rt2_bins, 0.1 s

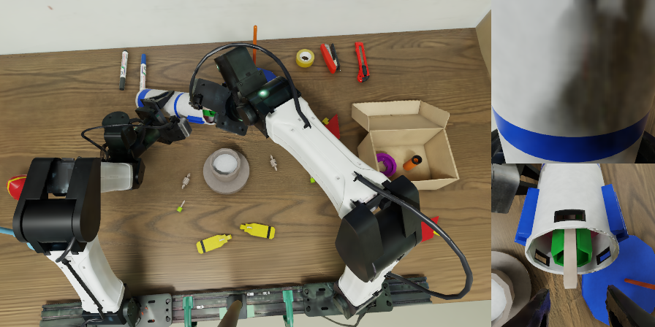R 419 4 194, 41 37 -83, 90 -32 30, 36. L 490 130 104, 77 -60 -22, -46 -29 -84, 69. Camera 54 -25 835, 34 -2 -94, -7 -100 0

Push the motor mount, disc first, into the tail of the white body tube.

0 128 128 128 128 128 128 164 128 128 128 128 128 128 181
